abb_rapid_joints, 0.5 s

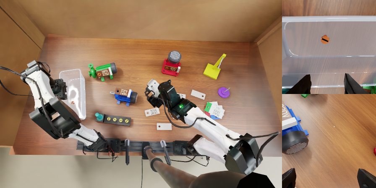R joints 42 70 42 -13 3 -13, 272 -22 171, 59 46 -67, 72 -67 18, 71. L joints 40 98 83 -74 0 -62, 240 453 158, 0 0 -100, 98 22 1, 36. Camera -37 23 930, 36 2 -93, 4 -100 -1
T_ROB_R: MoveAbsJ [41.6,70.0,41.6,-13.5,2.6,-13.1], vmax, fine, tool0;
T_ROB_R: g_MoveTo 71.0;
T_ROB_L: MoveAbsJ [39.8,98.4,83.0,-73.7,-0.3,-62.2], vmax, fine, tool0;
T_ROB_L: g_MoveTo 36.3;

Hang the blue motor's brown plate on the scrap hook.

T_ROB_R: MoveAbsJ [47.5,96.2,72.5,-34.6,-3.1,-21.2], vmax, fine, tool0;
T_ROB_R: g_MoveTo 61.2;
T_ROB_L: MoveAbsJ [39.6,100.1,83.1,-72.8,-0.2,-60.2], vmax, fine, tool0;
T_ROB_L: g_MoveTo 37.9;
